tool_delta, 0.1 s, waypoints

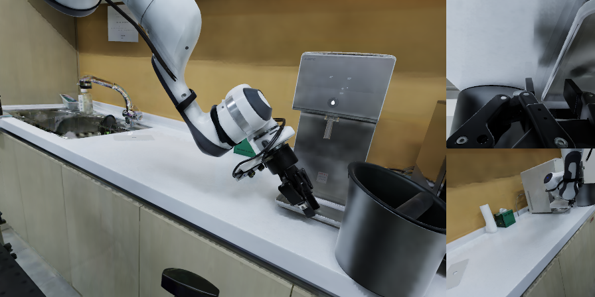R 242 275 504, 59 71 -39, 55 0 84, 39. Camera 310, 3 28 96, 99 -11 0

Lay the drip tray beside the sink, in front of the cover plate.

R502499498498500499499
